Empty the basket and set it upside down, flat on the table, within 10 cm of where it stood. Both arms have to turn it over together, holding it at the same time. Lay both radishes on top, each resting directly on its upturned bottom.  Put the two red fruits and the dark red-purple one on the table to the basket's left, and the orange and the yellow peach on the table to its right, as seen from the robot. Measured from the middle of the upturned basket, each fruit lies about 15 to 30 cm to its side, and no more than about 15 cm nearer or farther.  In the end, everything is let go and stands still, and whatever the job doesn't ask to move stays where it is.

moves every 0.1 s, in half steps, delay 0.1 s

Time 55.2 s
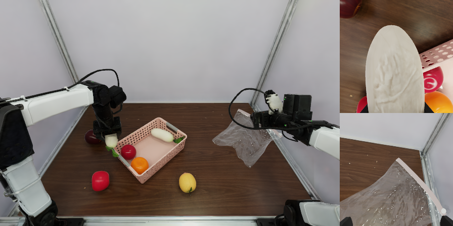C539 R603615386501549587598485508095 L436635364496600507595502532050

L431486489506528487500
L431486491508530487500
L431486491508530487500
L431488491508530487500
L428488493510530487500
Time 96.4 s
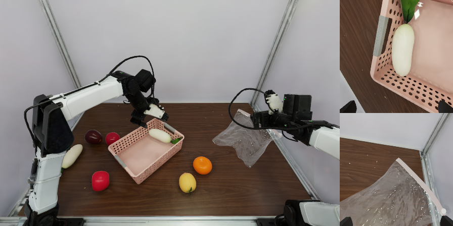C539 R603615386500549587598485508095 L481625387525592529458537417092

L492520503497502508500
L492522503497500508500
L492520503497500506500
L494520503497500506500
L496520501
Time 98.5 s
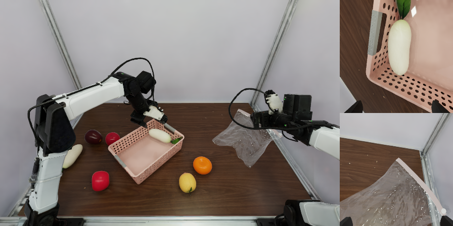C539 R603615386500549587598485508095 L480628387522593528456535417074

L500500500500500500492
L500500500500500500492
L500500500500500500493
hold
hold
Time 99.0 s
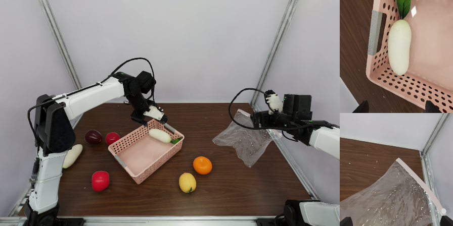C539 R603615386500549587598485508095 L480628387522593528456535417063

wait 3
L503520504
L505542509
L510570515
L517584524
L519562527
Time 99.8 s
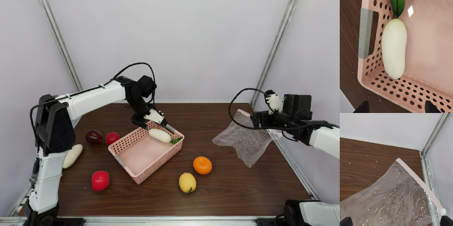C539 R603615386500549587598485508095 L480636387521595525455532417063

L524562533505500495500
L526560534507500495500
L522548529507500495500
L519556527
L519550527
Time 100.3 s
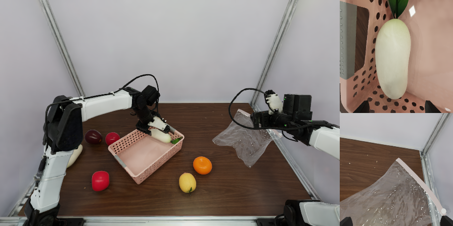C539 R603615386500549587598485508095 L483647391521594526455533417063

L519548527
L515542522
L514536518
L512528516
L510526515
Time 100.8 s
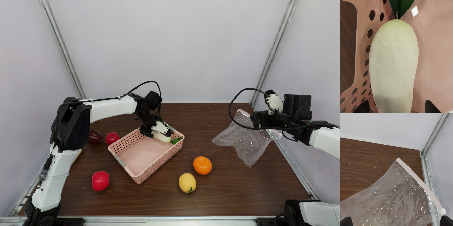C539 R603615386500549587598485508095 L485654394521594527455534417063

L510524513
L509524511
L509524511
L509524511
L507520509
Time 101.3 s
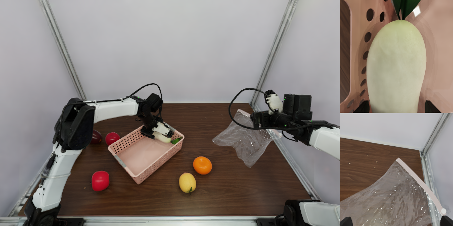C539 R603615386500549587598485508095 L486658395522594527456534417063

L505514509
L505506507
L505504507
L503506504
L503506504
L503506504
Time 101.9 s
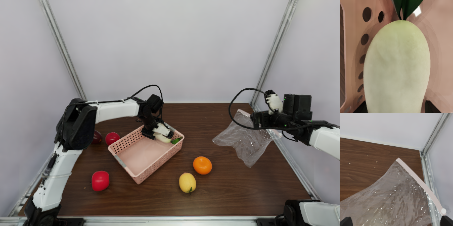C539 R603615386500549587598485508095 L486659395522594527456535417063

L502506502
L500506500
hold
hold
hold
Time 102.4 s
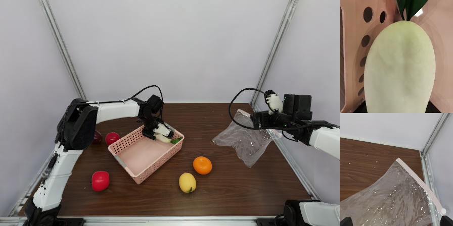C539 R603615386500549587598485508095 L486660396522593528456535418063

hold
L500498500500498500495
L500498500500500500495
L500498500500500500492
L500498500500500500492
L500498500500500500492
L500498500500500500492
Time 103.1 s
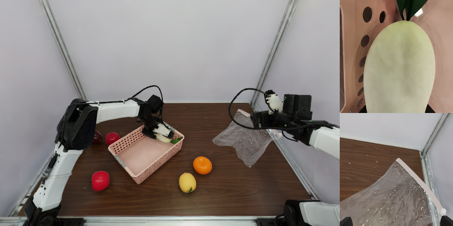C539 R603615386500549587598485508095 L486660396522593528456535418050

L500498500500500500492
L500498500500500500492
L500498500500500500492
L500498500500500500492
L500498500500500500492
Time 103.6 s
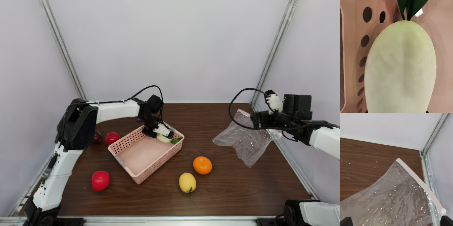C539 R603615386500549587598485508095 L486660396522593528456535418041

L500500500500500500495
L500498500500500500495
L498476498500500500506
L499452496
L497410494500498498500
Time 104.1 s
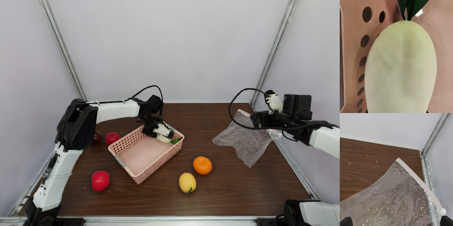C539 R603615386500549587598485508095 L486660395522594527456534417041

L499368494503496496500
L508338489507492493500
L513322476509490491500
L506358472507490491500
L523392451507492491500
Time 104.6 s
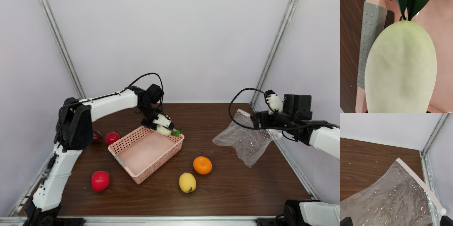C539 R603615386500549587598485508095 L487641395522593529459536416041

L537426436505492493500
L548444430505492493500
L557458421505492491500
L555466422506490489500
L553464430508486487500
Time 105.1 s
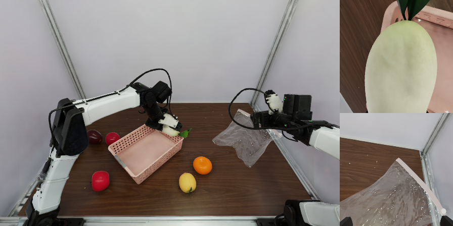C539 R603615386500549587598485508095 L496637381523593528459535416041

L558458439512486483500
L564456442513484481500
L562456442513486479500
L564456442513486479500
L562456442511484477500
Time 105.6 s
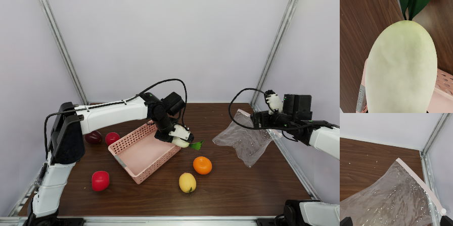C539 R603615386500549587598485508095 L508638367524592531463538415041

L564454444511484477500
L564456442511484477500
L564456440511486477500
L564460442509486477500
L564464442509486477500
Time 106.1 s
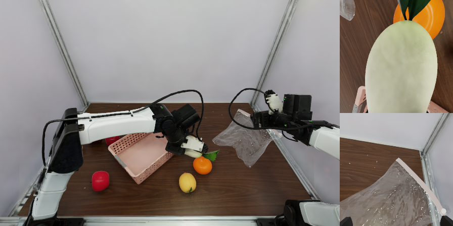C539 R603615386500549587598485508095 L520637353529589534469543415041

L566468442507484477500
L568470444507484477500
L572474443505484476500
L578478446505486476500
L577480448505486476500
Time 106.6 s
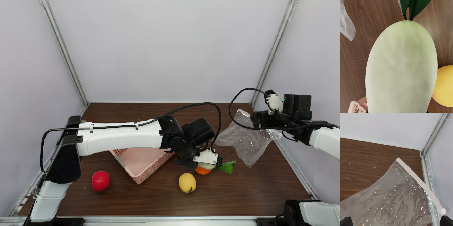C539 R603615386500549587598485508095 L529636341533587536475545415041

L578482446505486476500
L578480444505486476500
L578480444503486474500
L571498449503486474500
L562518456501486474500
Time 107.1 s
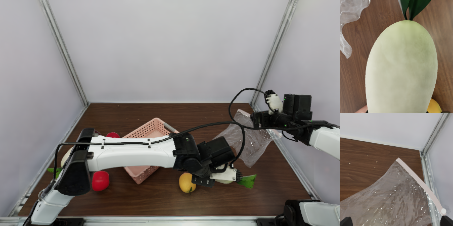C539 R603615386500549587598485508095 L541638327539584538481547414041

L557528465501486476500
L543548481501486476500
L529560494501488478500
L518562504501488480500
L521540509501490478500
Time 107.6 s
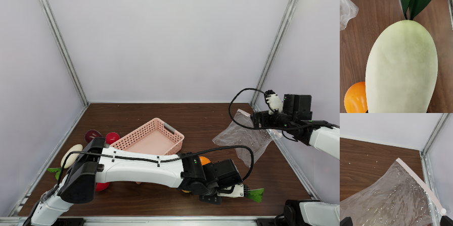C539 R603615386500549587598485508095 L545651320541583538487547413041

L531508508503492474500
L529502508503492478500
L523502509504494482500
L519506509504494486500
L513514508503494490500
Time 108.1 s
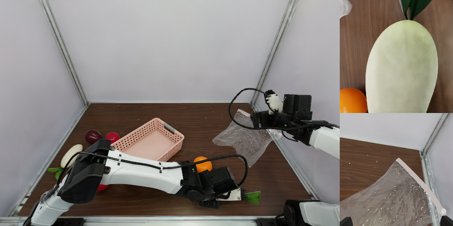C539 R603615386500549587598485508095 L548655321547579539492548412041

L511516508503494490500
L509516507503494492500
L509516507503494492500
L511510506503496492500
L509506505503496492500
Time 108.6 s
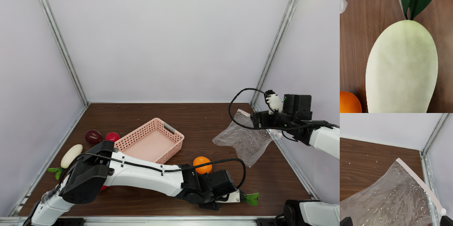C539 R603615386500549587598485508095 L548658321547579539493548412041

L507502505503496492500
L507500505503496494500
L507498507503496494500
L507498505503496494500
L507496505503496494500
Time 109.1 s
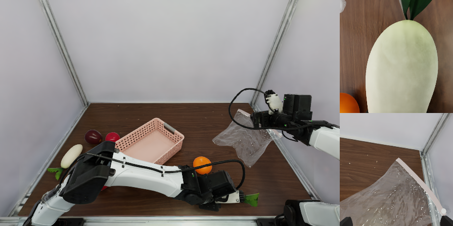C539 R603615386500549587598485508095 L548659321548579539493548412041

L507498505503496494500
L503500504
hold
hold
hold
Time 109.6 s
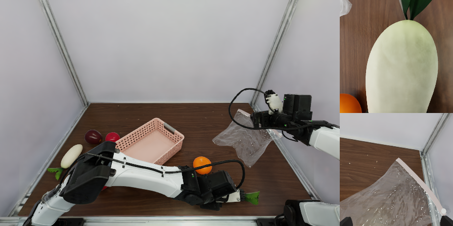C539 R603615386500549587598485508095 L549659322549577541496549413041

hold
hold
L498502498500500502516
L500502498500500502516
L500500498500500502512
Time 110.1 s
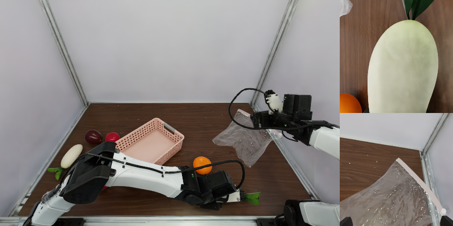C539 R603615386500549587598485508095 L549659322549577541497549413050

hold
L500496498
L500492498
L498474488
L493452477
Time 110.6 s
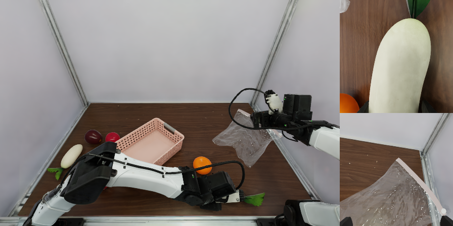C539 R603615386500549587598485508095 L548660322548578541496549413056

L487416458
L483380445
L463364457501504494500
L444358479503504494500
L433378501504504497500
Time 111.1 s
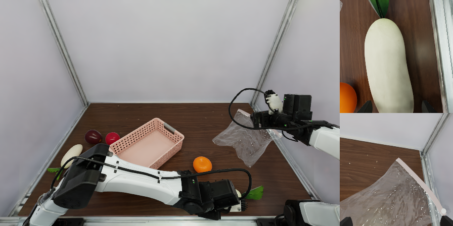C539 R603615386500549587598485508095 L544650312547579540492549413056

L413422519507506507500
L403462530508510515500
L399482535510512519500
L400478541510514519500
L404466538508516515500
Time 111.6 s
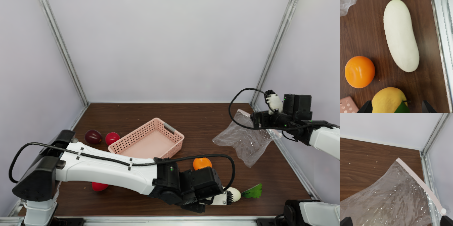C539 R603615386500549587598485508095 L528643316541581541485551415056

L409462532507518511500
L408464528505520511500
L406472526502522512500
L410476525502522514500
L408480524502522514500
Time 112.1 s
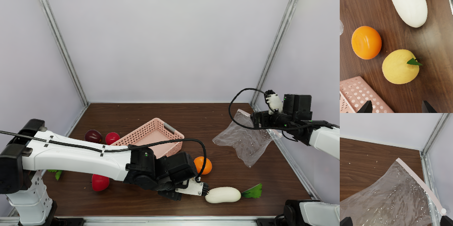C539 R603615386500549587598485508095 L511638322538583542475553419056

L406482522502524514500
L405484520500524514500
L405484520500524514500
L405484520500524514500
L405490516500524514500
